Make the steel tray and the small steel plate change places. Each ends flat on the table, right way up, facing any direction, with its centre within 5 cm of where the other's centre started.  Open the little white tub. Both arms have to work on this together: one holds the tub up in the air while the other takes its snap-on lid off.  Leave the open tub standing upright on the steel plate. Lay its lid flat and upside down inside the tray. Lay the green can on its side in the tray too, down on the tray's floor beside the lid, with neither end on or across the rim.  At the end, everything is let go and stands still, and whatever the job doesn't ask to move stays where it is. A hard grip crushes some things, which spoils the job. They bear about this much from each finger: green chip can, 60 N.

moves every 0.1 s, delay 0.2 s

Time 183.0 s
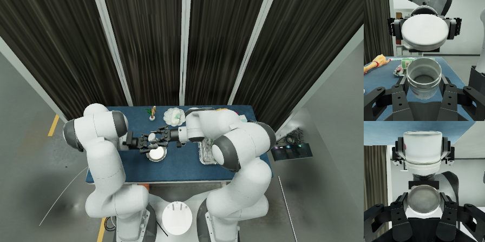C556 R458741384402518497503499400050e552636318 L465762384600507503503499400047e423648340

R523504500500499480490 L496530499500500518490
R528511501499500480490 L497530501501500518490
R531513503499500480490 L497530501501499518490
R534516504500500480490 L498527500500499515490
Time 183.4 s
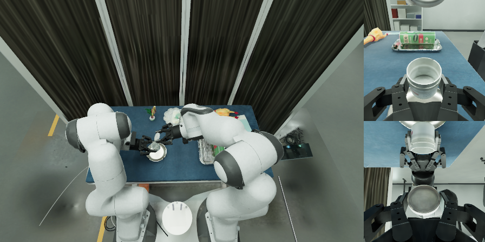C556 R467741385411545497503500400050e551632305 L463775385595533502503500400047e427646338

R536517504500499481490 L498524500500500512490
R536517503500499481490 L499518500500500506490
R536516504499500480490 L499516500
R536516504500500480490 L499512500
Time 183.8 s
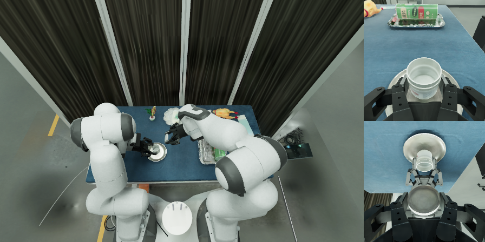C556 R481748387427568497504500400050e552632301 L462785385586550502503500400047e431646338

R536517504500500480490 L499508501
R536517504500500480490 L500504501
R536517505500500480490 L500503500
R535516505500500480490 L500503500
